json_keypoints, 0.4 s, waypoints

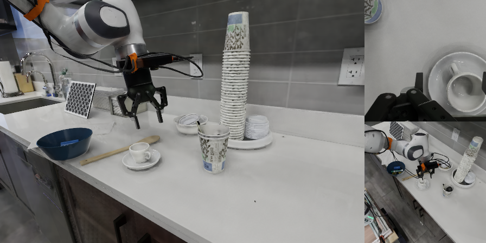R 526 -146 137, -5 -26 -96, -90 44 -7, 66. Camera 143 -568 332, 75 58 -33, 60 -80 -5
{"arm": {"points": [532.6, -114.7, 252.7, 564.8, -165.2, 140.1, 487.2, -127.3, 134.2]}}

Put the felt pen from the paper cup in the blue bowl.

{"arm": {"points": [593.9, -143.3, 279.2, 593.3, -226.0, 187.9, 557.7, -188.1, 170.3]}}
